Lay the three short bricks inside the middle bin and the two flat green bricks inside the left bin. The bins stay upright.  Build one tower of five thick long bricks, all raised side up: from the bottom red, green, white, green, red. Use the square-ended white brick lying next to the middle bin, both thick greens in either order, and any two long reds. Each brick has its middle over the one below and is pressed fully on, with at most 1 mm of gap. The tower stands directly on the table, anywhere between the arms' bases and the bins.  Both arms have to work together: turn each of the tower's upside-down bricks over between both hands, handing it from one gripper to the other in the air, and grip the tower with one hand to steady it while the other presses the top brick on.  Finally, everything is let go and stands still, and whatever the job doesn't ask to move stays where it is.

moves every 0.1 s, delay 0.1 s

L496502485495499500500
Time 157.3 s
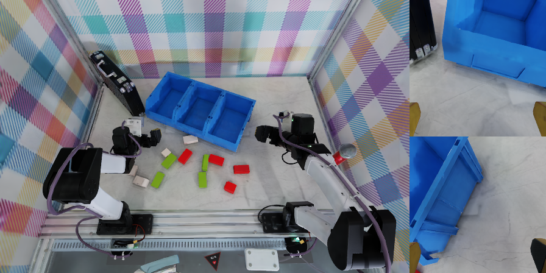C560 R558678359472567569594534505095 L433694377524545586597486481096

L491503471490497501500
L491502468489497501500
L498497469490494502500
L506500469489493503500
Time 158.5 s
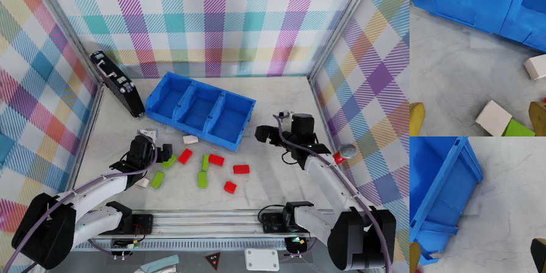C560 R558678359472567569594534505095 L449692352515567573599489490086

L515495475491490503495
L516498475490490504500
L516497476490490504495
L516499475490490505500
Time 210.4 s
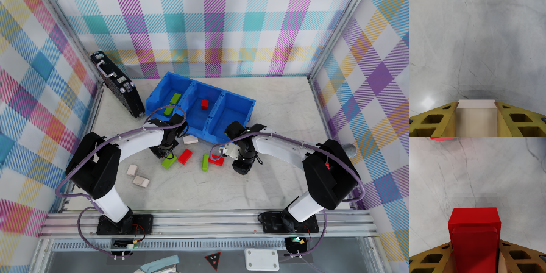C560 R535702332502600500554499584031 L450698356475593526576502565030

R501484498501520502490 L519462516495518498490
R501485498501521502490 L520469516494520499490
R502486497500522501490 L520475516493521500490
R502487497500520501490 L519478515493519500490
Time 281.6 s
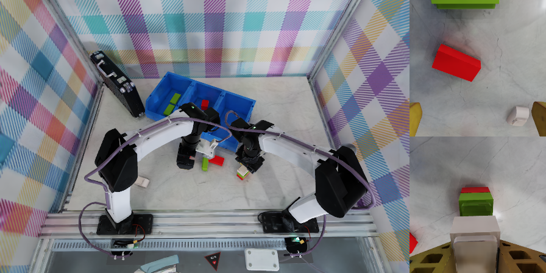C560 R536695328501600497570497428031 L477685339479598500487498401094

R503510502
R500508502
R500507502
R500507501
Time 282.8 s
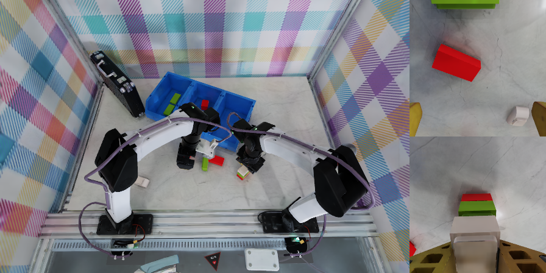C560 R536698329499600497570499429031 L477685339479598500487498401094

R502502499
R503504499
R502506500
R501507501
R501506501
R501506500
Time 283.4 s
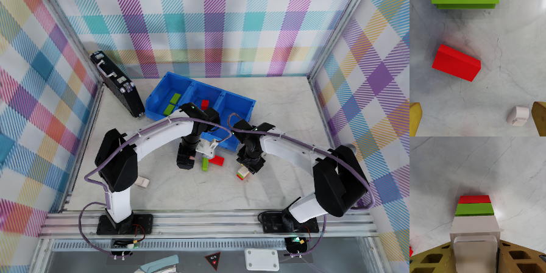C560 R537698329499600497570498429031 L477685339479598500487498401094

R501505500
R501505500
R501504500
R501504500
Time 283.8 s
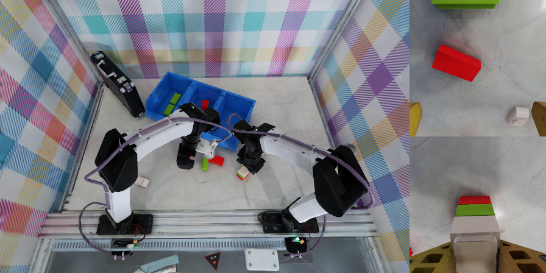C560 R537699329499600497570499429031 L477685339479598500487498401094

R501503500
R501502500
R501502500
R501506500
R501509500
R501510500
R502513499
R502516499
R502519499
R501518500
R501517500
R501517500
R501517500
R501517500
R501517500
R501517500
R501517500
R501517500
R501509500
R500500500500500500490
R500500500500500500536
R501501498500500500536
R503500496498500499530
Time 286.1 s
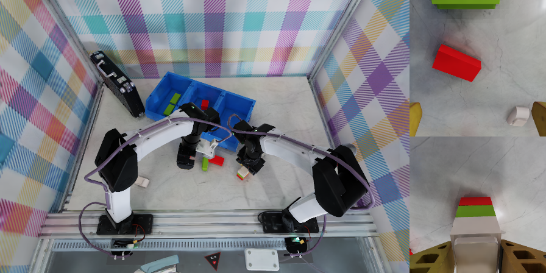C560 R537701328499600497570498429064 L477685339479598501487498401094

R504495494498500498500
R504479497499497499500
R505464498501495499500
R505455499502494499500
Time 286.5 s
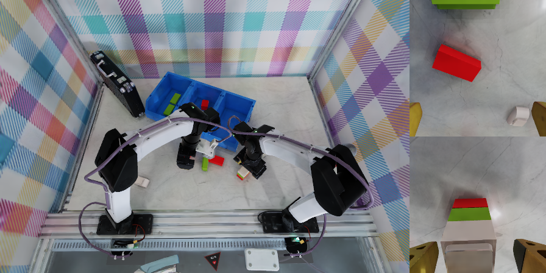C560 R537700328500600495571497430065 L477685339479598501487498401094

R510449504505488499500
R517450505506483498500
R523458506507478496500
R525464506508475495500
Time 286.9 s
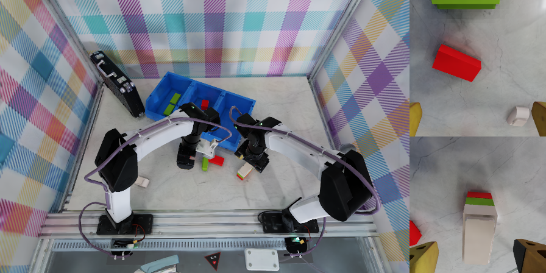C560 R539689331498600500580502439065 L477685339479598501487498401094

R525469507509473494500
R523469509510472495500 L499500499
R522469512511471495500 L510502497499499500500
R521468513511471496500 L522504495
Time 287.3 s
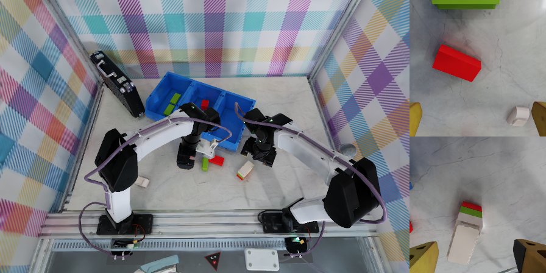C560 R545685334500600506592503461065 L478685339479598501487498401094

R520468515512471496500 L532505496
R519467516513471497500 L533505495
R517466518515471497500 L530504495
R515465521516471498500 L527503495497499502500
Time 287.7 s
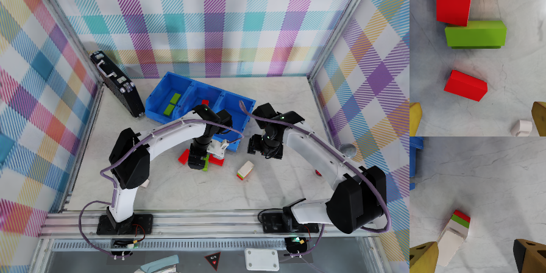C560 R551682337499599512599503486065 L490688340481598504486501401094

R508469518515478499500 L516502493497499502500
R505469522515480501500 L513504493497499502500
R503470524516482503500 L510504493497498503500
R502470526516485504500 L510504495497498502500
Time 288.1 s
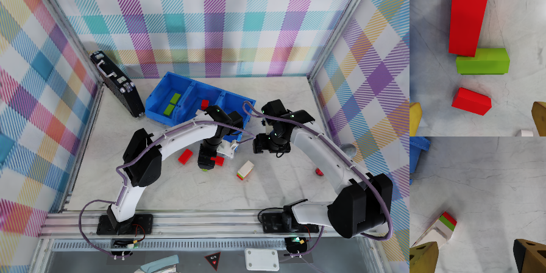C560 R555679340499599517600500504065 L497689340481598504485502401094

R500471522515486504500 L503509494497499502500
R498472518514486504500 L495511493496499503500
R499473516513487503500 L492512494496499503500
R499473515512489503500 L492514494496499503500
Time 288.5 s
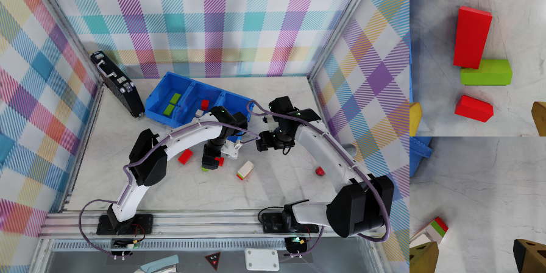C560 R558678344496598521598500517065 L500690340481598504486502401094

R498474514512490503500 L492516495497499502500
R497474513511491503500 L494514496497499501500
R499474514512490503500 L495511497
R500474514512488503500 L497506498
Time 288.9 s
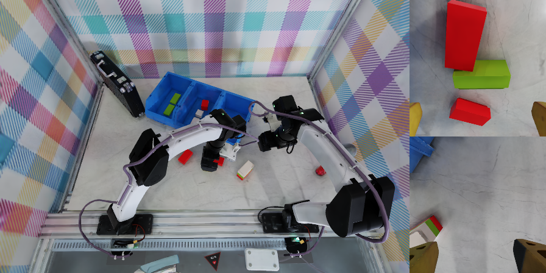C560 R560678345495598521597500526065 L499693339479598503486500401094

R499474513512490503500 L497505497
R496475512511493503500 L496505496
R494475511511495504500 L497504496
R494475511511497504500 L498502498
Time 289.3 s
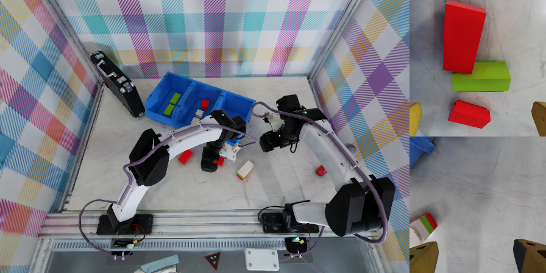C560 R561678345494597521595499532065 L498695339479598502486499401094

R495475511511498504500
R495475511510499504500
R496478510509499503500
R497486507506500502500
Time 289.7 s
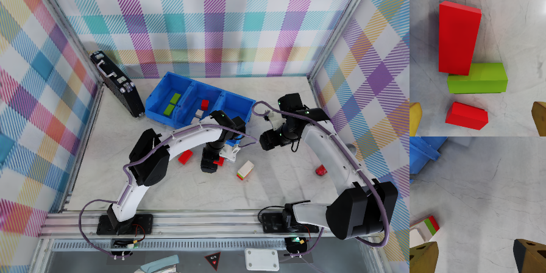C560 R560673347491595528594499534065 L498695338479598501486498401094

R499495502
R500500500
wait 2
L500507502502500499500
L499516505503500498500
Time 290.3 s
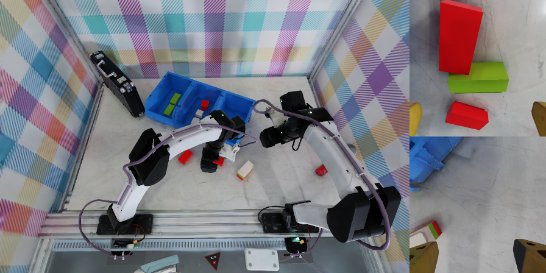C560 R560672348490595530594499534065 L498695338479598501486498401094

L499522505502500498500
L501520506503500497500
L503516506503500497500
L502515503503501498500
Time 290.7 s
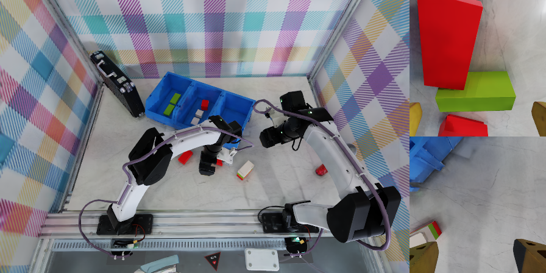C560 R560672348490595530594499534065 L496703338478598500487497401094

L502508502502501499500
L500504501
L501499502501501499494
L500499501501501500494
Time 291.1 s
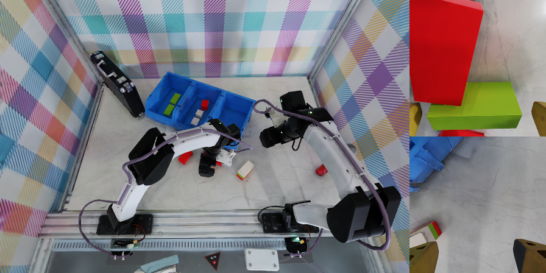C560 R560672348490595530594499534065 L495706338479598500487498401092

L501497502
L501497502
L501497502
L501497502
L501497502501501500495
L501497502501501500495
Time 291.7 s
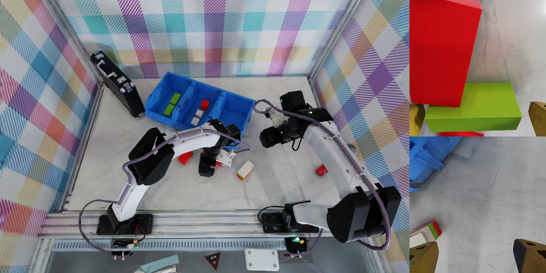C560 R560672348490595530594499534065 L495706338479598500487498401086

L501497502
L501498502
L501498502
L501498501
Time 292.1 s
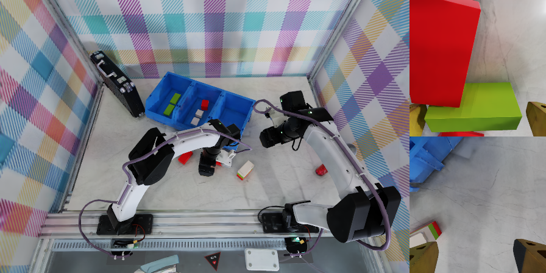C560 R560672348490595530594499534065 L495706338479598500487498401084

L502498501501500499492
L502498501501500499492
L502498502501500499460
L502499502501500499460
R499500500499501501500 L503499502501500499460
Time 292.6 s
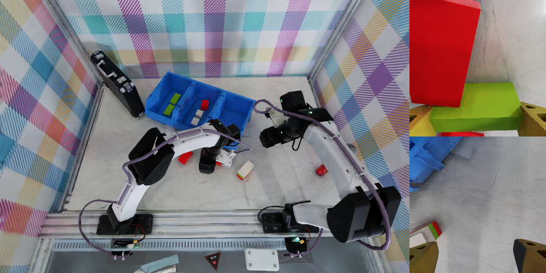C560 R560672348490595530594499534065 L495706338479598501487498401063

R499500500499502501500 L503499503501500499460
R492497492500506505500 L495492501501500498460
R485494483501510509500 L487484499500499499490
R479484476506513514500 L488467496497492497490
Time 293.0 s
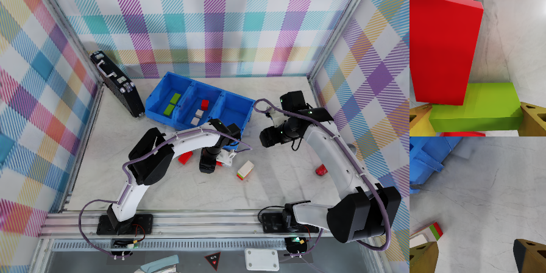C560 R559671347489594532596501529065 L495705338480598501486498401063

R475476472509515517500 L491451493494485495490
R475471475512517518500 L494454493491479495490
R475471479512518518500 L497463492489474494490
R475478483512518518500 L496478491486472495490
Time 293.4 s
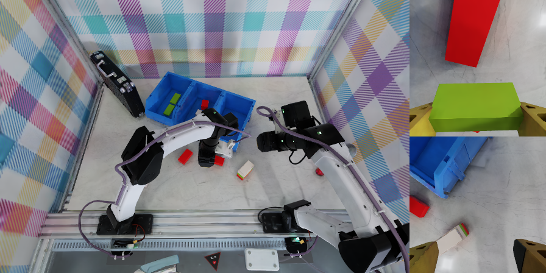C560 R550661338478586547597515518065 L496693341487599498500498400063

R477482486511518518500 L496487491485471495490
R479487491512519517505 L499491493485470495490
R479487496514521517505 L502494494485470495490
R478489501515522518500 L503494494484471494490
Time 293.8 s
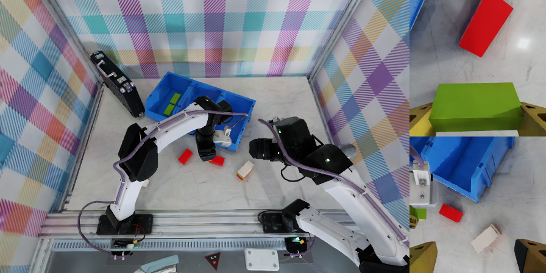C560 R540656331469575558595530511070 L495687343497599488526489404063

R479490504516523518500 L503495494484471494490
R480491508517524519500 L503494495483471494490
R480490510518525520500 L504491496484471494490
R479492512519525521500 L505486497485472492490
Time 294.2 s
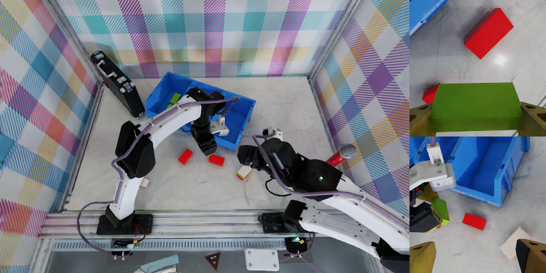C560 R530657328467563571590544504070 L496682345509598480549478415063

R477492512520525522500 L505484496486472491490
R476493514521525522500 L505485497485472491490
R474494515521525522500 L506485498486472490490
R474493516522524521500 L506483498486471490490
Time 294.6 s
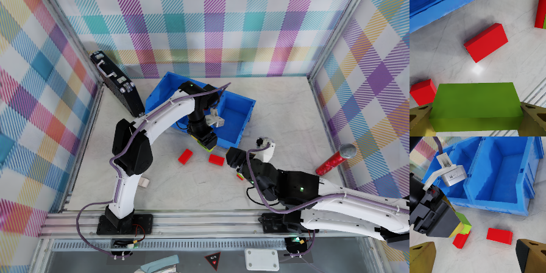C560 R522657329469546583582557499070 L496680347519595475565468431063

R474490515523522522500 L506482498487471490490
R475493512521519521500 L506481499488472489490
R477496508518517520500 L506481501489473489490
R478505505514514515500 L506481502489474489490
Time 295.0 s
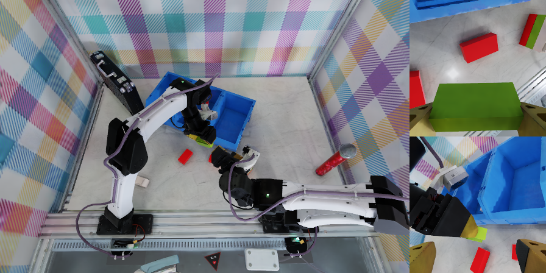C560 R510661333478525594572570498070 L496676349533590473579458456063

R479514503512512510500 L505481502490475489490
R478518503510511508500 L504481501490476489490
R478517502510510506500 L504482501491477489490
R485508501508508505500 L506485501493483491490
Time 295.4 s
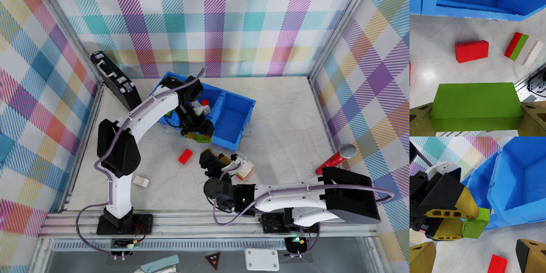C560 R501669334485516598566575498070 L494672351544586475584451478063

R488503505508508506500 L507486501493484491490
R490499508507509506500 L507487501493485491490
R489504510506509504500 L505488500493485491490
R493503508505508502500 L505488500495488492490
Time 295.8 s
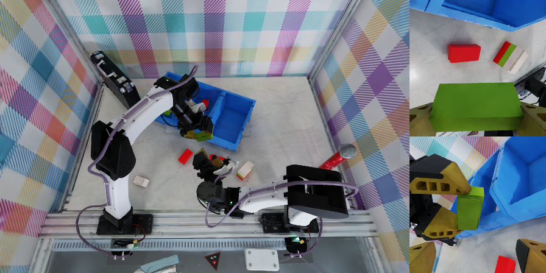C560 R496672336488510599562579500070 L495670351550583478585447493063

R499499510504506501500 L505491500496490493490
R502496511503505500500 L506494500496492494490
R503496512502504499500 L504498500495493495490
R501498511501502498500 L504498500495494495490
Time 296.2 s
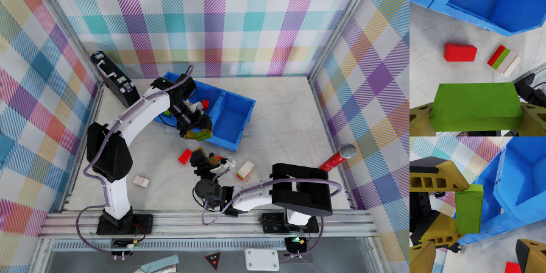C560 R495671339492506599558582500070 L495669352553582480584446501063

R498500510501501497500 L503499500495494495490
R496501509500500497500 L503500499495494495490
R495501507500499496500 L503500498496495495490
R495503505500499496500 L504498498497496495490
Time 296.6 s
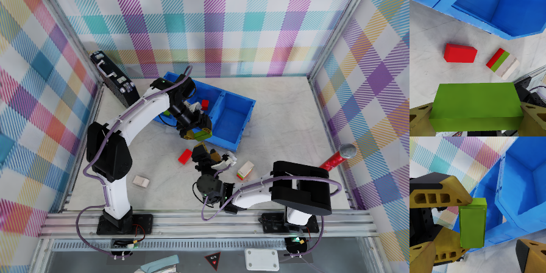C560 R496669342494505600556583499070 L494670352554582479584447506063

R495505503500499495500 L504495498498497495490
R495505502500499495500 L504494498499498495490
R495505501500499495500 L504494498499499495490
R496506501500499495500 L503494498499499495490
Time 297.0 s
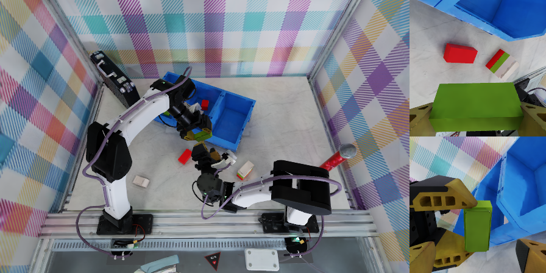C560 R496669342494505600556583499070 L495670352555581480583445508063

R496506501500499495500 L503496499499499497490
R497505501500499495500 L501498499
R498502501500499497500 L501500500
hold
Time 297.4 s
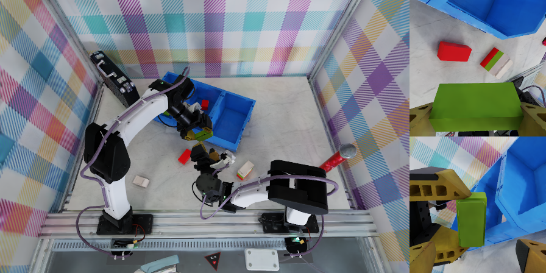C560 R495670342493506600559581500070 L495669352558579480582443510063

hold
hold
hold
R495500508500498502500
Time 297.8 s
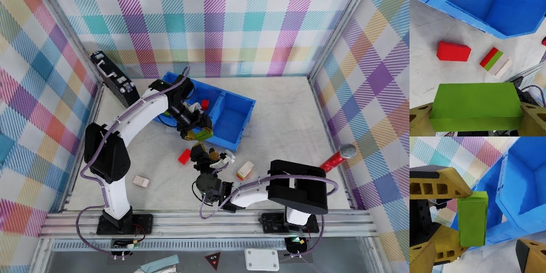C560 R495670342493506600560580500070 L495669352558579480582443510063

R491499516499496503500
R491499523499497503500
R491499525499497503500
R493501522499498503500
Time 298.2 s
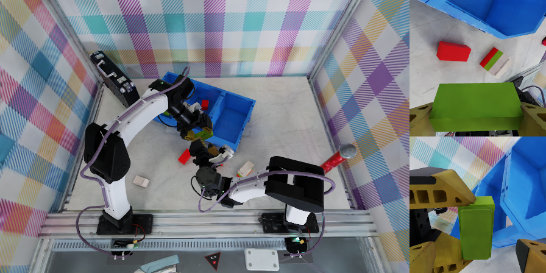C560 R494669349492506599557582500070 L495669352558579480582443510063

R496503520
R498502512500499502500
R499501506500500501500
R499500501500500501493
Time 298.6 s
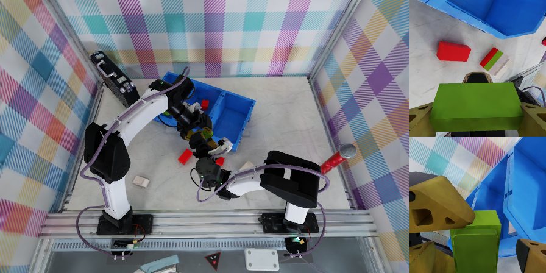C560 R494670354492506599557582499070 L495669352558579480582443510063

R499499500500500502493
R499499499500500501495
hold
hold
